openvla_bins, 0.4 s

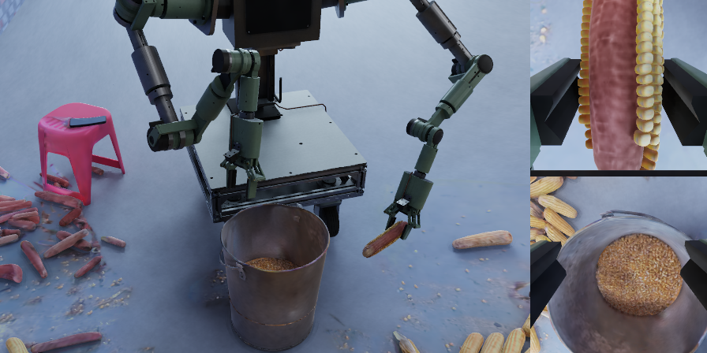R -63 39 1466, -9 95 28, -65 -27 71, 69. L 425 179 1841, -31 92 24, -70 -39 60, 46. Base. Camera 1392, 0 -83 -56

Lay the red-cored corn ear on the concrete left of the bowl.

128 128 128 128 128 128 237 129 198 178 128 129 128 0 128 128 128
